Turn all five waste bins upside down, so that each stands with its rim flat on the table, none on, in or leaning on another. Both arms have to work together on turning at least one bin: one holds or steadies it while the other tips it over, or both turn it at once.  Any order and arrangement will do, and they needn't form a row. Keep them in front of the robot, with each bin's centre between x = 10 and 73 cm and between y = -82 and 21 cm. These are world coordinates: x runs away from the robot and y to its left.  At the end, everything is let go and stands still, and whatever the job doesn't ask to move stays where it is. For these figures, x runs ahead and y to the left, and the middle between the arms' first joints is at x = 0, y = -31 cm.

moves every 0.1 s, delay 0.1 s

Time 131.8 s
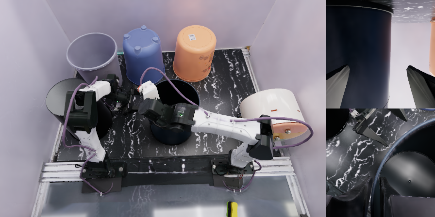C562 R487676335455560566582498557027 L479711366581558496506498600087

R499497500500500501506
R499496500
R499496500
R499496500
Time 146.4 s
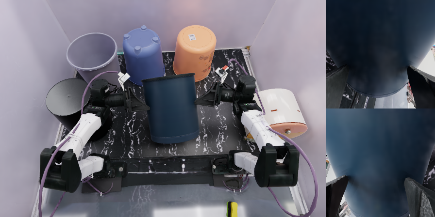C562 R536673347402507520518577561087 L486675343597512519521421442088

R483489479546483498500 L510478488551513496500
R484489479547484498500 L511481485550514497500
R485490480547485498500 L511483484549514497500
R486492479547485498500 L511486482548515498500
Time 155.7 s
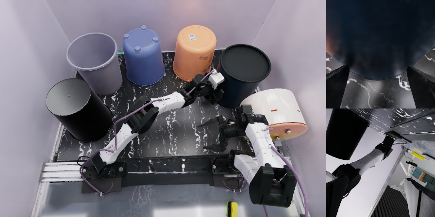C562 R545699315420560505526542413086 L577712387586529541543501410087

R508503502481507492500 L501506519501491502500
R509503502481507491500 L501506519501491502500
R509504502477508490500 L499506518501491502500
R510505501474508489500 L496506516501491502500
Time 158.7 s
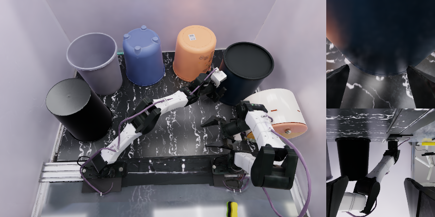C562 R548701316429569487515497401086 L578714391583531547549502413087

hold
R490496506500498503500 L496499496
R481492510500496506500 L492499494
R474488522500494508500 L480491496499499501500
R471486531500494509500 L469477499499498502500
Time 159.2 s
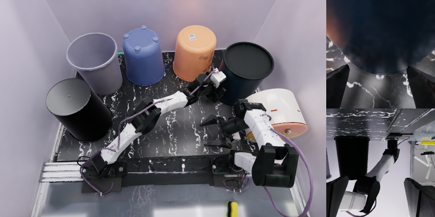C562 R545700317428568485518497402086 L577717391582533547549502413087

R476487532500497508500 L470460503500498500500
R489491533501500506500 L468446506502498499492
R501494532501502504500 L467447505501499501493
R509497533501502502500 L464461500498500505495
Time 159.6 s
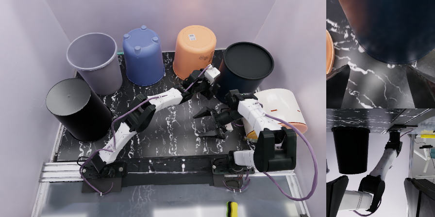C562 R540697326425564482522498402086 L568709394580533551553502415082

R514499527502502501500 L462472497496501507495
R516500517502502500500 L459479495495501509495
R518501508502501499500 L458481493495501509500
R512502501 L458479493495501508494
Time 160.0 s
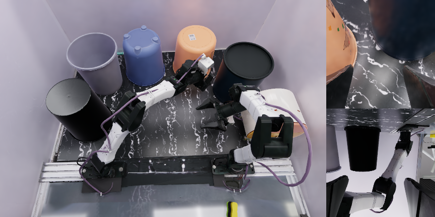C562 R544696336424563487517501401086 L557698398577536553556502417075

R507502498 L458477491496501508495
R502503494498497498500 L459476491496501507500
R501503494498498498500 L458477490496501507495
R501503495498498498500 L458479489495501507495
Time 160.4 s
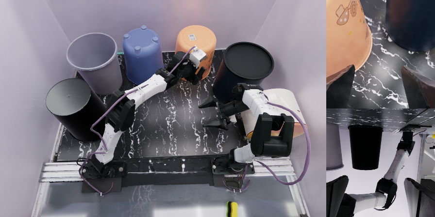C562 R546696338423563489516503401086 L545689400573540555559503420069

R501504495498498498500 L457481488495501507500
R501503495498498498500 L457482487495501507495
R501503496 L457483486495501507495
R500502498 L457483486495501507500
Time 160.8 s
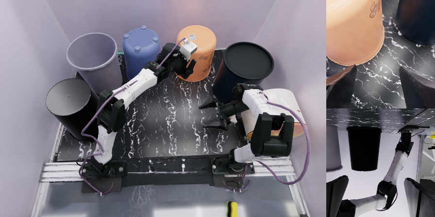C562 R546696337424564488517501401086 L532680402569543558562504422063

L457484486495501507495
L457484486495501506495
L457482486496501506500
L457479486497501505494
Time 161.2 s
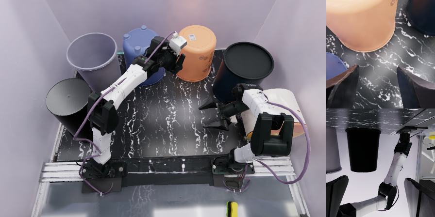C562 R546697337425564487518500402086 L519674402565548559565504425056

L457477485497501504495
L458475486498502504500
L458475486498502503500
L458477487498501503500
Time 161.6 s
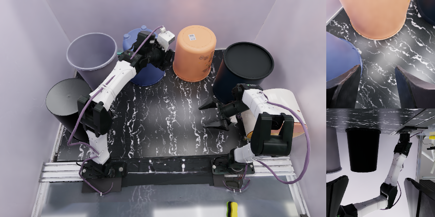C562 R546697337425564487518500402086 L505669402560551561568505427051

L458480486498501503500
L458482486498501503500
L459483487498501503500
L459484488498501503500
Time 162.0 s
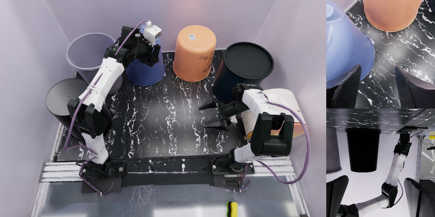C562 R546697337425564487518500402086 L490663403556553563572507431051

L459485489498501503500
L459488488498502503500
L459490488498502503500
L459492489498502503500
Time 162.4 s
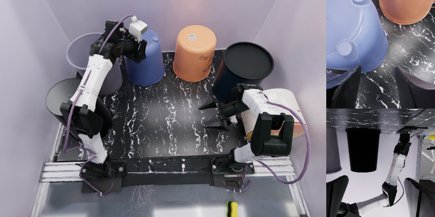C562 R546697337425564487518500402086 L475659404551555566575508435051

L460493490498501503500
L461495491498501502500
L462498491497502502500
L466501491497502501500
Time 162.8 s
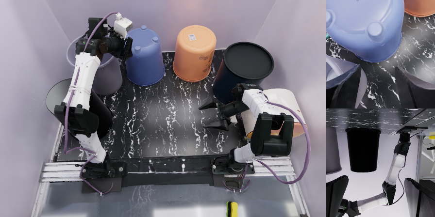C562 R546697337425564487518500402086 L460657405546556568578510439051

L472503492497503501500
L481507492496504501500
L491507492496505500500
L495508493496505500500
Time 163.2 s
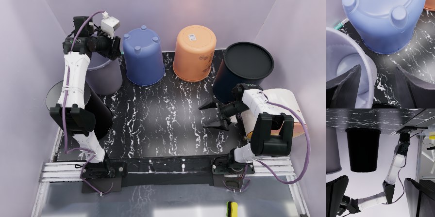C562 R546697337425564487518500402086 L448656405542557570580512442051

L496511495495505499500
L496514495495504499500
L496514496495504499500
L498514496494504499500
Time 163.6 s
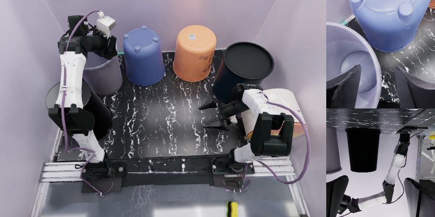C562 R546697337425564487518500402086 L444655405542557571581512442051

L499515496494504499500
L499516496494504499500
L500515495494504499500
L503514495495505499500
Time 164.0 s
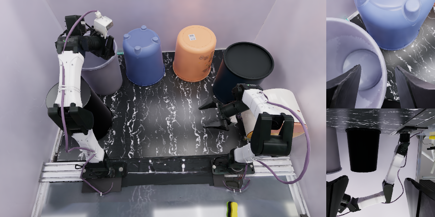C562 R546697337425564487518500402086 L441656406541558571581512443051

L506513495495505498500
L508513495495505498500
L508512495495505498500
L507513495495504498500
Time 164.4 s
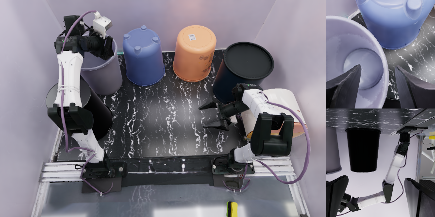C562 R546697337425564487518500402086 L440656406541558570581512442051

L506512496495504499500
L505509497496503499500
L504507498497502499500
L502503499
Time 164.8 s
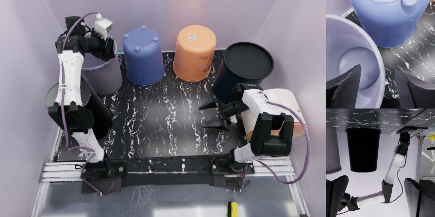C562 R546697337425564487518501402086 L441659405544560567579509439051

L501499499
L501498499
L500498500
L500498500
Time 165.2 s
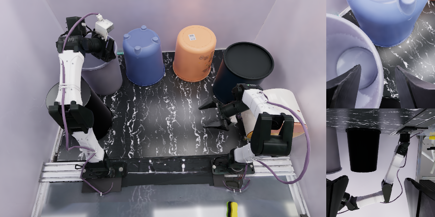C562 R546697337425564487518501402086 L442660405545561565579508439051

L500498499
hold
L500498500
L500498500
L500498500
L500498500
L499507499499499503500
L498516499496499505500
L496530498493499508500
L492538499490498511500
L494535499491498510500
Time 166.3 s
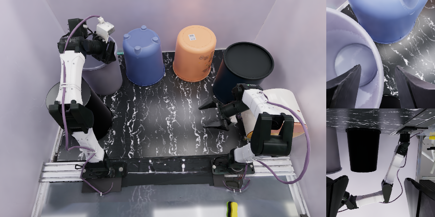C562 R546697337425564487518501402086 L441665404543564563579507439051

L493533499491498509500
L492536499490498509500
L492532500491498507460
L494527500492499506460
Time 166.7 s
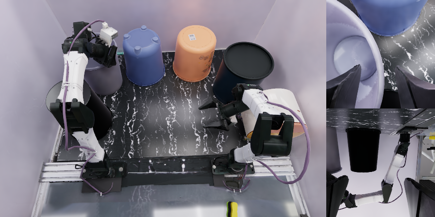C562 R546697337425564487518501402086 L440671403538570560579509439046

L496520500494499504460
L496516500495499503487
L496516500495499503489
L496516500495499503489
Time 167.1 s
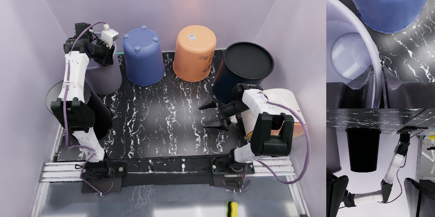C562 R546697337425564487518501402086 L440673403537572559579509439012

L497515500495499503489
L495502503499500504490
L495488506503500505490
L503472498505500505490
L513457490507501504490
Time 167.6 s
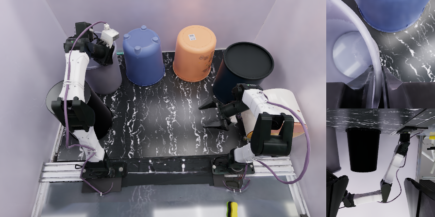C562 R546697337425564487518501402086 L439673404535573558579511439011

L525459478508501502490
L532460472509500500490
L534463470511499499490
L524461477512498497490
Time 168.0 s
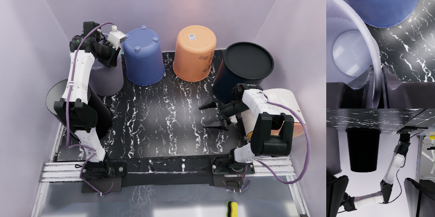C562 R546697337425564487518501402086 L446672398533577554576512436011

L524462479512497496490
L525463482513496496490
L529465479514496496490
L522464484514496496490
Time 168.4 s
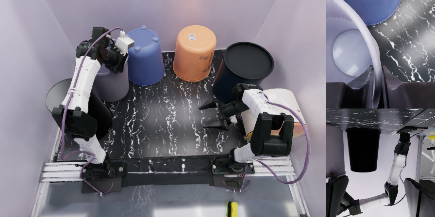C562 R546697337425564487518501402086 L455672389532579553576512436011

L525463483513497494490
L526464484513496493490
L530465481514495494490
L522465486514495494490
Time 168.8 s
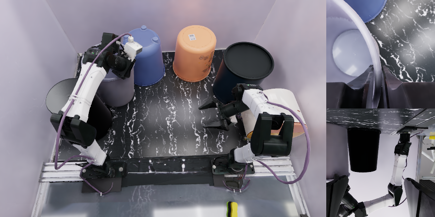C562 R546697337425564487518501402086 L463672382532579552575512435011

L526464484513496493490
L526465485513495492490
L529467482513494493490
L522466487513495493490
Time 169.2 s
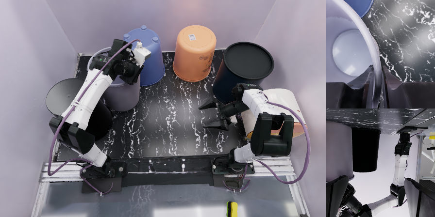C562 R546697337425564487518501402086 L472672374532579552575512435011

L525466485513495492490
L525467485513495492490
L527468481513494493490
L521467487512494492490
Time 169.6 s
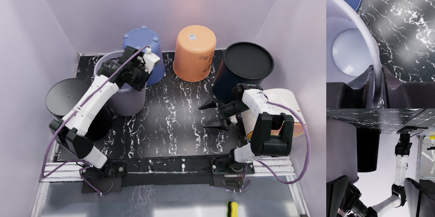C562 R546697337425564487518501402086 L481672366532579552575513435011

L523466487512494491490
L523468486511493491490
L526468482511493492490
L521469486511494491490
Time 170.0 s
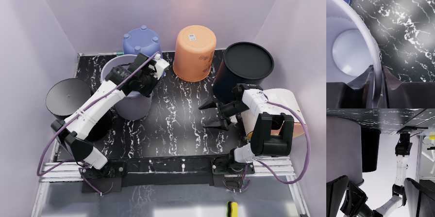C562 R546697337425564487518501402086 L490672359532579553575514435011

L522470486510494491490
L522470486509493491490
L526471483509492492490
L521471488509493492490
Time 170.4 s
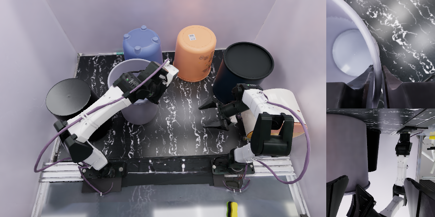C562 R546697337425564487518501402086 L498671352532578554574514435011

L524472488508494492490
L525472488508493492490
L528471485508492492490
L522472490508493492490
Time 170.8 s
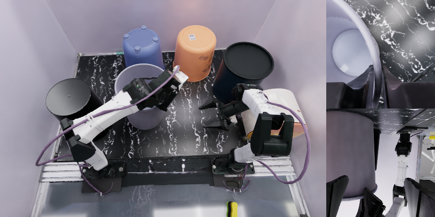C562 R546697337425564487518501402086 L507672345532578554574515435011

L523473487507494492490
L523473487507493492490
L527473485507492493490
L521474489507493493490
